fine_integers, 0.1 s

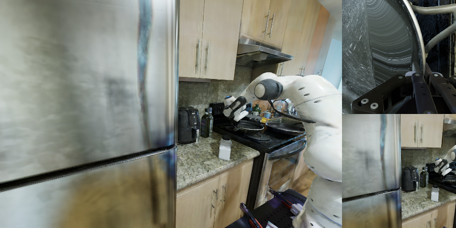R 644 -379 126, -3 -46 -89, 8 88 -47, 7. Camera -58 617 484, 91 -37 -21, -38 -93 0
64429,-37891,12582,-1286,-30395,7506,726

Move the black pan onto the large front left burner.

61585,-39191,13001,-5107,-29328,7185,0
